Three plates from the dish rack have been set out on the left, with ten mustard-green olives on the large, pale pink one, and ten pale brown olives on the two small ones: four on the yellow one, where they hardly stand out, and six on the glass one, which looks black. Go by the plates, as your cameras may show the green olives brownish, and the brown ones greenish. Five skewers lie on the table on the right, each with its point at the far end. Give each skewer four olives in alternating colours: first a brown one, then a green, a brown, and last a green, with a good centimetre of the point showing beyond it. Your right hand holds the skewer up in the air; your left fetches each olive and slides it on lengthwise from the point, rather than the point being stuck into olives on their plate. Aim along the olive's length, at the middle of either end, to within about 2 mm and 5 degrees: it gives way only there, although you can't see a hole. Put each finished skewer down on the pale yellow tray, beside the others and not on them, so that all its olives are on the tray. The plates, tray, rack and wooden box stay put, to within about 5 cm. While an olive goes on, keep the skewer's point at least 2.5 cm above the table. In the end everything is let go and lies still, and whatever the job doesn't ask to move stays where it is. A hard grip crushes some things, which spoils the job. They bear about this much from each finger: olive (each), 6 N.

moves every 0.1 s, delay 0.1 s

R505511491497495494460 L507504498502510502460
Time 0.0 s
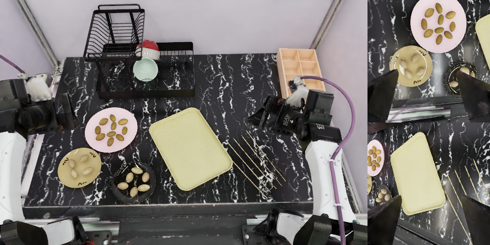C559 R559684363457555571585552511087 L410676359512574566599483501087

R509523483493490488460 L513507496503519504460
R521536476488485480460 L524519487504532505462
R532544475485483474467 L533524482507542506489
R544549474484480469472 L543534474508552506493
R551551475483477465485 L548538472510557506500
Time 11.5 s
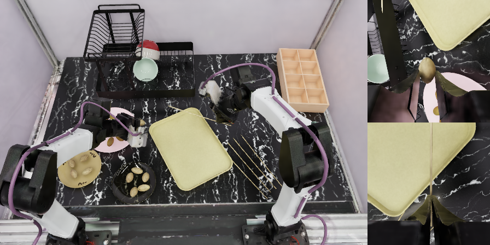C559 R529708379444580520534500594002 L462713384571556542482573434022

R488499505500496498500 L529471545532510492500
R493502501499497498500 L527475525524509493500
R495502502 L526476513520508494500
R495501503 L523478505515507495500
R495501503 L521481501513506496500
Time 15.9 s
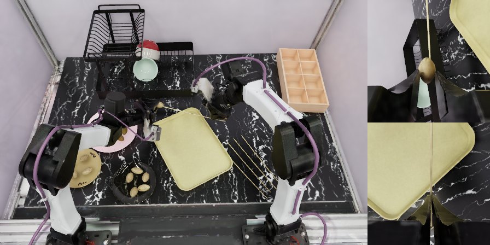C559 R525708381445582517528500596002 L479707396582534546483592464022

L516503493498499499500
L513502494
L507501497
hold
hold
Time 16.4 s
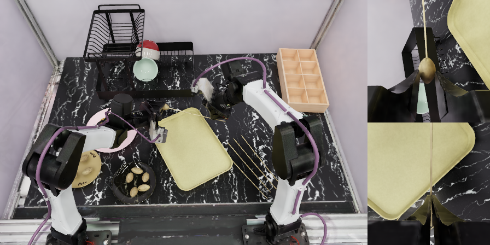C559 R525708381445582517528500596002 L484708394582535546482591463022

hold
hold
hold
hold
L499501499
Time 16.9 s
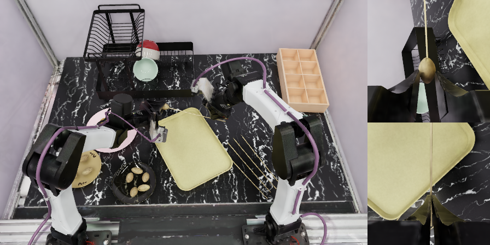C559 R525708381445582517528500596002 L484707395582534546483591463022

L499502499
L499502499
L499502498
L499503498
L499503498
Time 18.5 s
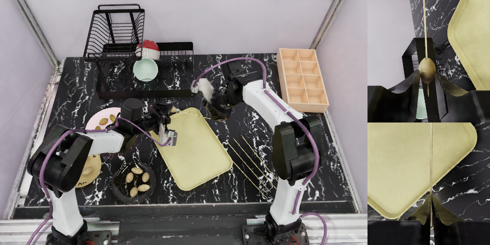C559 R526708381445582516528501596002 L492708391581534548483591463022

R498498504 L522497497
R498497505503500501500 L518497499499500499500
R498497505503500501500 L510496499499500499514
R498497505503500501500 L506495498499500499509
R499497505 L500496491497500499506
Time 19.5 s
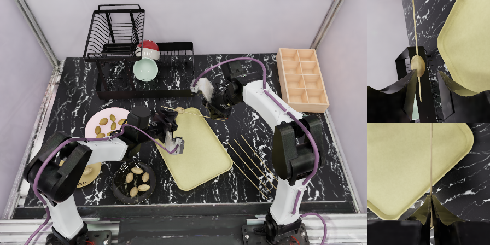C559 R525708382444581518528498596001 L494709382579540547483587454031

R501501496 L428516480466475505500
R501501496 L417520484463472504500
R501502496 L412523485460470501500
R501502496 L414524482459470499500
R501502496 L419520481459471495500
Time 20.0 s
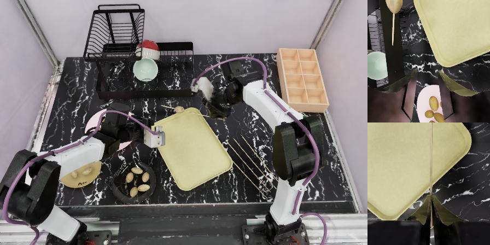C559 R525707382444581518528498596002 L468712378562559552500566425031

R501502497 L425513482461472491500
R501501497 L428505487465472486500
R501501498 L430503490467472483500
L438509492470474481500
L446514493472476481500
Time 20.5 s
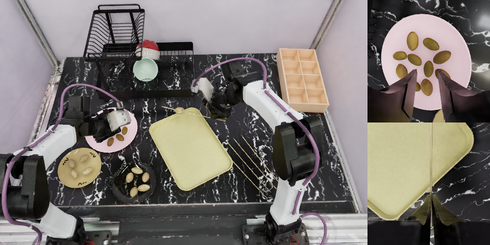C559 R525708382445581517528499596002 L434717378547574548539531414031

L465515491477482483500
L479511492482487485500
L494505493488493488500
L502501494492496490500
L505497496495498492500
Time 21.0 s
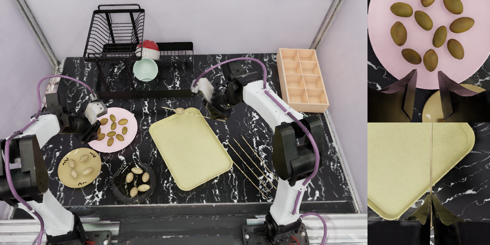C559 R525708381445582517528499596002 L419725378546578542561507421031

L505495497497499493500
L504495497497500494500
L504495498497500494500
L504495498497501494500
L504495498498501494500
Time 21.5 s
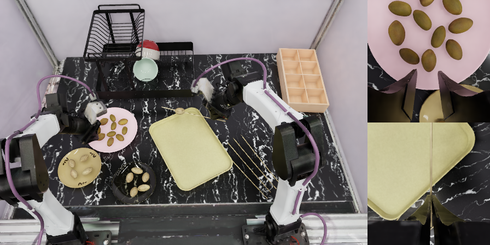C559 R525708381445582517528499596002 L419725377547578541562504422031

L503495498498500495500
L502496497499500497500
L502497498
L501498500
L500498501
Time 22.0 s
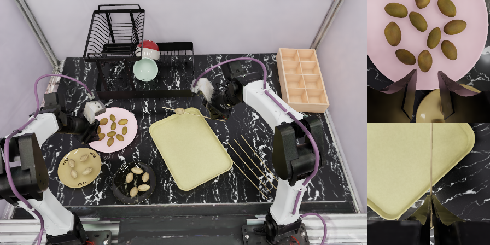C559 R525708381445582517528499596002 L420724377551577539562499422031

L499498502
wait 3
L499500501
L498501502501501501500
L497503502
L497506502
L497509502
L497513502
L497517502
L498520501
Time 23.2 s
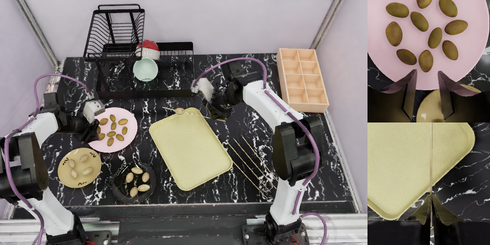C559 R525708381445582517528499596002 L419724377551577540562499422031

L499521499
L500523497
L500523494
L500522494
L500518495
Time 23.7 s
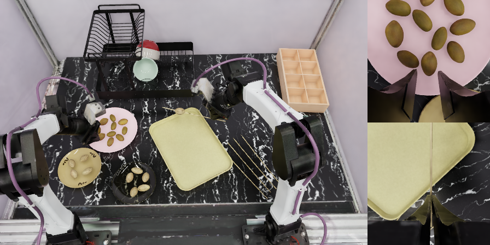C559 R525708381445582517528499596002 L419728378550576540563500422031

L500515495
L500513495
L500512494
L500512494
L501512493
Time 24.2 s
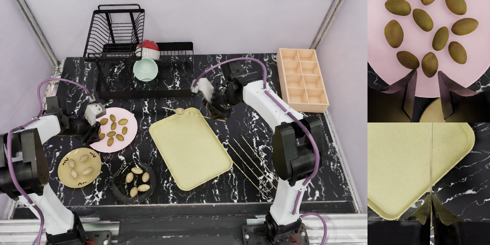C559 R525708381445582517528499596002 L419730378550576541563501422031

L501511494499502500495
L500507497499502500495
L500502500500501500495
L499500500500501501495
L499500500500500501495
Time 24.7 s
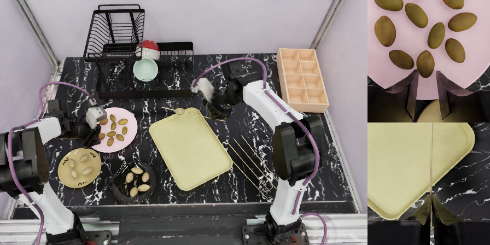C559 R525708381445582517528499596002 L419732377551576539561500421025

L499500500500500501495
hold
hold
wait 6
L500500498498499500495
L500500496497499500495
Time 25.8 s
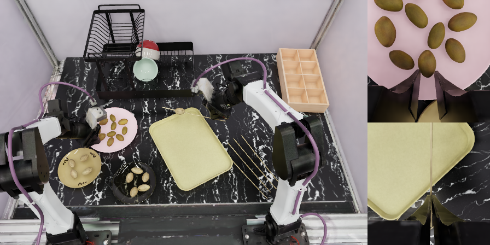C559 R525707381445581517528499596002 L419732377551576539561500421021

L500495495497499500495
L500490494497500500508
L499481499500501502500
L498471506504502504500
L506462518514508509500
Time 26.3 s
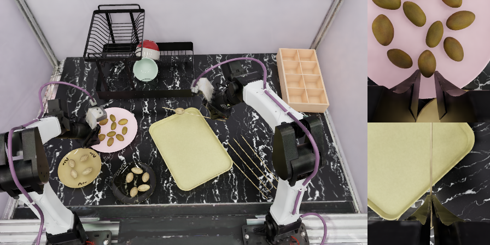C559 R525707381445581517528499596002 L419732376551577538561498421020

L515453531524514512500
L534450539534524515500
L550450546542531517500
L562452547548536516500
L568455544552538514500
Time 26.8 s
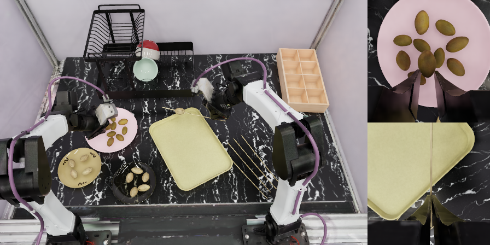C559 R525707381445581517528499596002 L430721384550573546540527412020

L568459539553538510500
L568457538554538506500
L566460535551536501500
L565468530547535498500
L558479520537530496500
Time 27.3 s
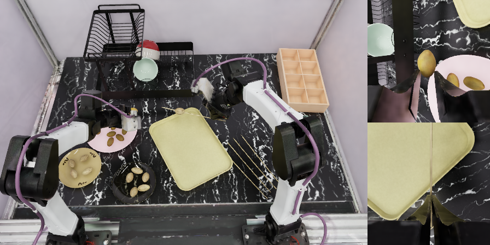C559 R525707381445581517528499596002 L453713395566552554498573432020

L551483513531526495500
L541482505523520495500
L534482501518516495500
L525482498514512496500
L520485497510509496500
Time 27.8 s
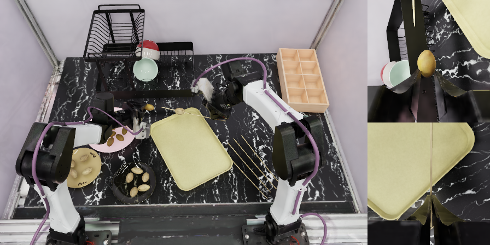C559 R525707381445581517528499596002 L467713399579538548487588454020

L514488497507507497500
L511491496505505497500
L510493496504505497500
L510493496503504498500
L510494496503505498500
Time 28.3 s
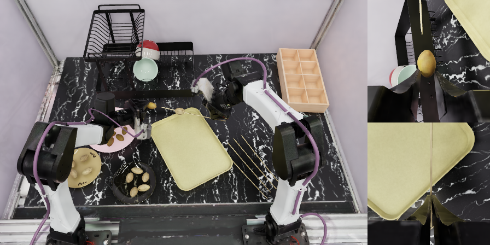C559 R525707381445581517528499596002 L469711399581534548486590459020

L509494496503504498500
L508494496502504498500
L505496497502503498500
L502498498
hold
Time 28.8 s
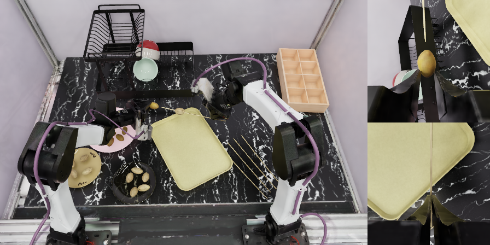C559 R525707381445581517528499596002 L471710398583532546486591461020

hold
hold
L499502501
L499501501
L499501501
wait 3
L501501501
L503501500
L505500500500500501500
L507500500500501501500
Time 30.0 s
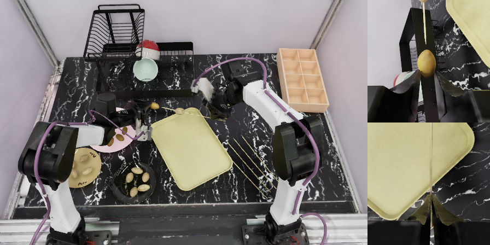C559 R525707381445581517528499596002 L472710398584531545486591462020

L506499501
L503499502
L501499503
L501498503
L501498503
L501498503
L501498503
L501498503
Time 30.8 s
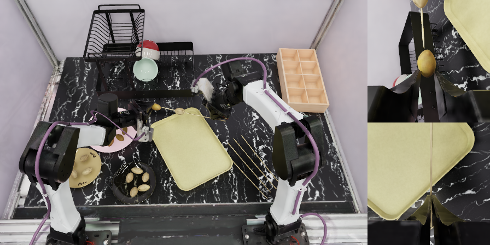C559 R525707381445581517528499596002 L473710397584532544486591462020

L501497503
L500498502
hold
hold
hold
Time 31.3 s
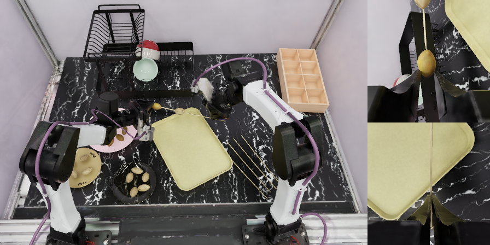C559 R525708381445581517528499596002 L474710397584532544485591462020

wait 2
L503499499
L505499498500501499500
L507497498
L508495499501501498500
L508494500501498497500
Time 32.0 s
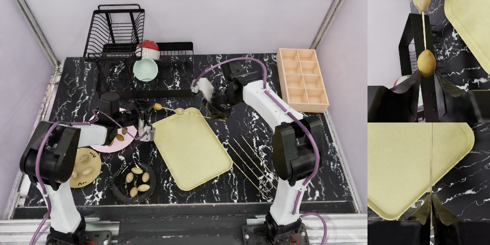C559 R525708381445581517528499596002 L475710397584532543485591462020

L508492502501496495500
L509496500500495494500
L510502496498496494500
L507504495498497495500
R500500498 L505504494498498496500
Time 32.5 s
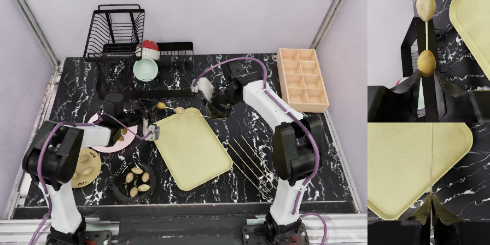C559 R525707382445581518529498596001 L478709397584530546489592461020

R500500498 L504503494499499497500
R499500498 L504503494
R499500498 L503503494
R499500498 L503503494
R499500498 L503503494
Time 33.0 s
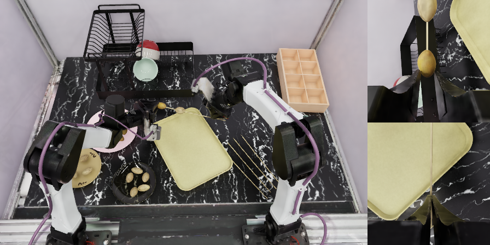C559 R526708382445582518529498596001 L478709397583529548491591461020

L502502496
L499502498
hold
hold
hold
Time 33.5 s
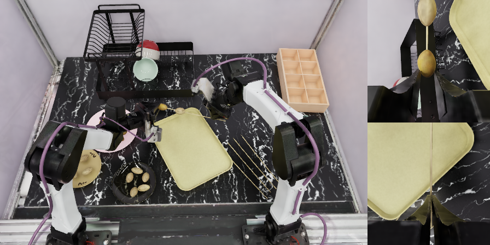C559 R526708382445582517529499596001 L479710396584528547492592461020

R498499500 L501500498499502500500
R496498501501499501500 L502500498
R495498502 L505499496
R493497502502499502500 L508498496499502499500
R493497502502499502500 L516498493
R492497503502498502500 L523498490499503499500
R492496503502498503500 L530497487500504499500
R491496503502498503500 L537496484500506499500
R490495503502498504500 L536494484501507498500
R487495504503497505500 L535491484502509498500
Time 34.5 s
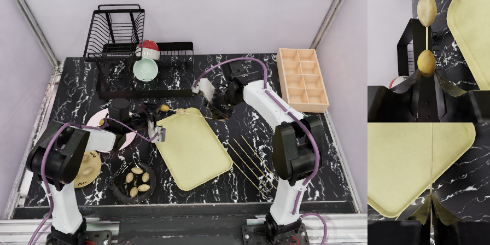C559 R527708381447583517530500596001 L481711396581530550493590458020

R485494505504497505500 L532489484502510497500
R484493506504497506500 L529487485503510497500
R485494506504497505500 L525487487503510497500
R486494506504497505500 L525487487503510497500
R486494506504497505500 L525487487503510497500
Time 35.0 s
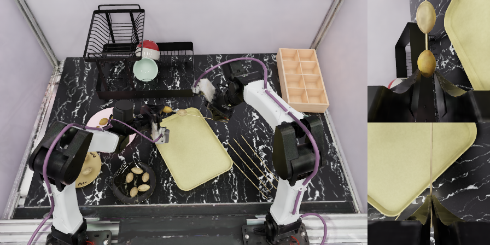C559 R527708381447583516530500595001 L483712395581531550492590457020

R487494505504497505500 L525487487503511497500
R494496502502499503500 L522488489503510497500
R503500500 L513488494503507497500
R506501500 L510489497503505497500
R506501499 L510489497503505497500
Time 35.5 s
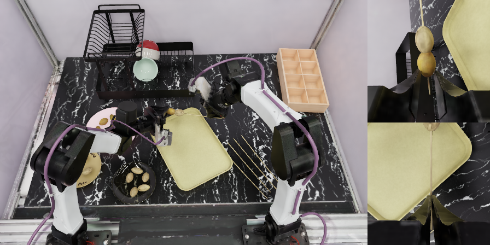C559 R522707382442579518526497596002 L487712393583530547491590458020

R506501499 L509489497502505498500
R506501499 L509490497502505498500
R506502499 L508490498502504498500
R506502499 L507491498502504498500
R506502499 L505492499502502499500
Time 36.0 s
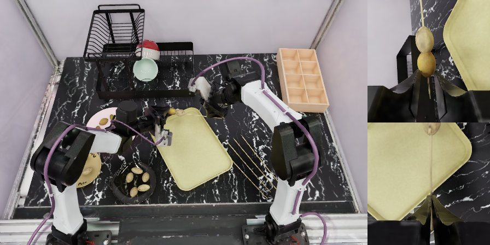C559 R522706382441579518526498597001 L488711392584529545491590458020

R506502499 L504494500
R505502499 L503494499
R505502499 L502495500
R504502499 L501496500
R503501500 L500497500
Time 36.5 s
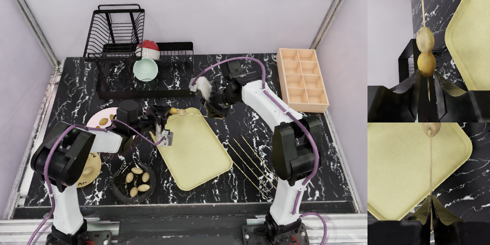C559 R523706382441579518527498596001 L490710392586528543491591459020

R503501500 L497498501
R503501500 L497498501
R502501500 L497499502
R502501500 L497499501
R502501500 L497499502
R502501500 L497499502
R502500501 L497499502
L497499502
L497499502
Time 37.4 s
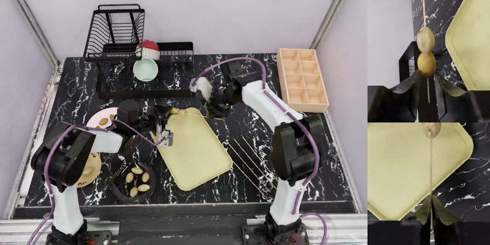C559 R523707382442579517527499596001 L490710391586528543491591460020

L497499502
L497500502
L497501502
L497502502
L497502502
R501500501 L497502503500497501500
R502500501500500501500 L498503505500495501500
R505501499500501502500 L503503504499494501500
R507503498 L508503504499493501500
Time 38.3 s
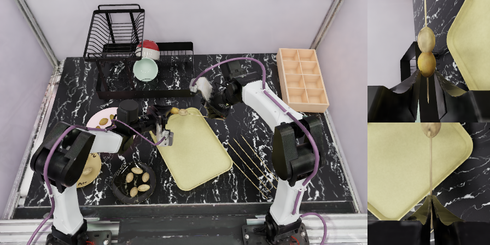C559 R523707382442580518527498596001 L490709391586527543491591460020

R507503497 L515503501499493501500
R504502497 L520502499499494501500
L525501496499496500500
L531499494499499499500
R497498500500499503500 L532499491499502498500
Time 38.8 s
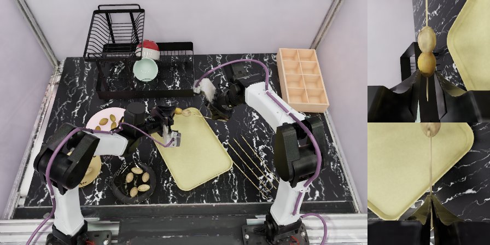C559 R527708381444581519530499595001 L494709391582529550491592461020

R494497500501498504500 L533500490498504497500
R492496500501497505500 L525504491497504498500
R490496500501497505500 L523505491497505498500
R490496500501497505500 L517509492496504498500
R490496500501497505500 L512512494495504499500
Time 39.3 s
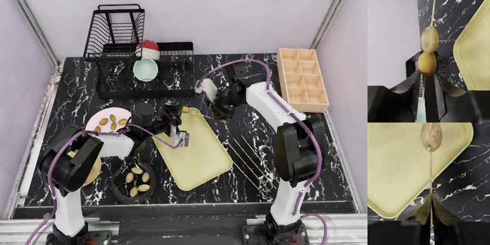C559 R528709381445582519531499595001 L500706390582527551492593463020

R490496500501497505500 L511512494495504499500
R490496500501497505500 L512512494495504499500
R491496500501497505500 L511512494495504499500
R491496500501497505500 L510511493496504499500
R491496499501497505500 L510511493496504500500
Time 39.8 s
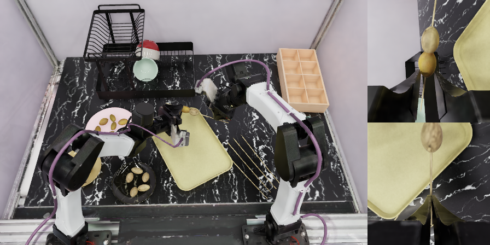C559 R528709382445581519531499595001 L500706390582527551493592463020

R491496498500497505500 L509511493496504500500
R492496498500498503500 L506510494497503500500
R494497498 L502509497497501501500
R496497498 L500509498
R497498498 L499509499
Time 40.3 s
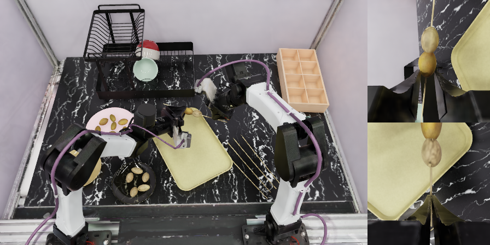C559 R527708382442579519530499595002 L503707389584526548493592462020

R498498498 L498508499
R499498499 L497507500
R500499499 L496506502
L495506502
L495506502
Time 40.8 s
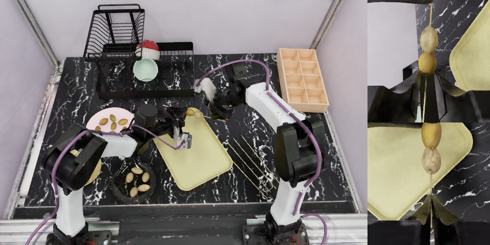C559 R526708382441579519529499596001 L504707388585526546493592461020

L495506502
L495506502
L496506502
L496505502
L496505502
L496504502
L496503502
R502501500 L497502502
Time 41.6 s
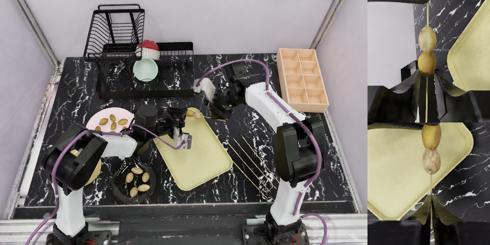C559 R525708381441579518529499596001 L504708388585528546492591460020

R502501500 L497501503
R502501500 L497500503
R502501500 L497500503
R502501500 L497499503
R502501500 L497499503
R502501500 L498499502
R502501500 L498499502
R502501500 L498499502
R502501500 L498499502
R502501500 L498499502
R502501500 L498499502
R502501500 L498499501
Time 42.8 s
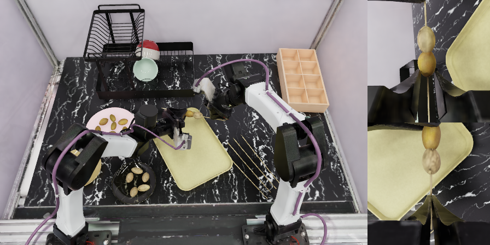C559 R525707382441579518529499596001 L504709388584529546491591459020

R503501499 L499499501
R503501499 L499499501
R503501499 L499499501
R503501499 L499499501
R502501499
R502501499 L498498499500500499518
R502501499 L497498498500499500518
R502501499 L494497491499499500514
R502501500 L491497485498498501500
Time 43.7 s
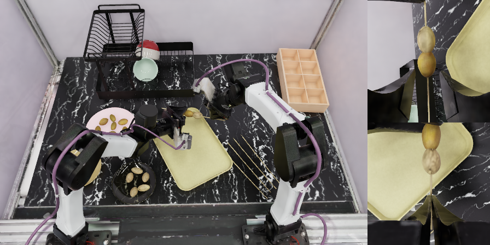C559 R525707382441578518528499596001 L504709388584529546491591459037

R502501500500500500500 L481498475493496502500
R501500501501500501500 L474492469490494501500
R500499502502499503500 L459495463483490502500
R499499502502499504500 L447501461478486503500
R499499501503499505500 L434508460473482504500
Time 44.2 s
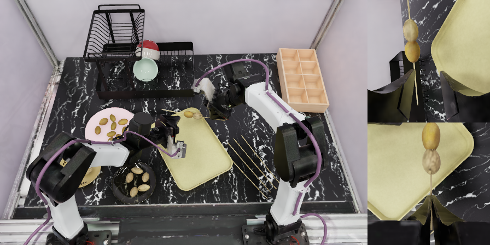C559 R524707381440578518528499596002 L496711377580537547489586450037

R500501500502499506500 L425515459469479504500
R502504498502499506500 L418518460466477503500
R504505499501499506500 L417521458464477502500
R506506499501500505500 L420522455463478501500
R507505500501500504500 L423524451463480499500
